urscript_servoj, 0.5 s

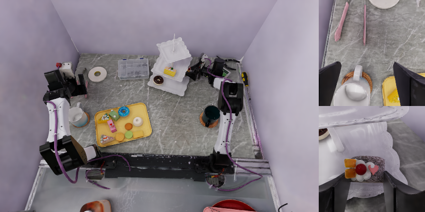R joints -3 139 93 24 -64 -19, 573 -186 64, 45 88 -16, 89 -46 -1, 51. L joints 24 71 60 -30 11 9, 326 423 193, 76 13 -64, 17 -99 0, 82. Camera -161 -13 972, 46 1 -89, 4 -100 1
servoj([-0.0461, 2.4321, 1.6209, 0.4219, -1.1221, -0.3367]) # right
rq_move(112) # right
servoj([0.4229, 1.2375, 1.0448, -0.5231, 0.1895, 0.1634]) # left
rq_move(24) # left

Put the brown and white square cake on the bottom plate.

servoj([-0.0251, 2.5108, 1.6724, 0.4942, -1.0864, -0.3052]) # right
rq_move(143) # right
rq_move(23) # left
